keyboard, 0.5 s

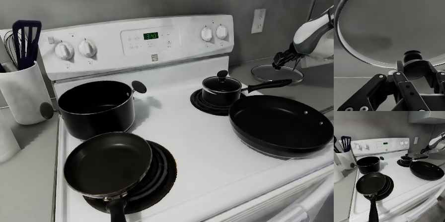R 503 332 919, -18 75 64, -95 2 -30, 36. Camera 398, -1 53 85, 100 2 0

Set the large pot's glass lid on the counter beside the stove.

> a1 f11 x29
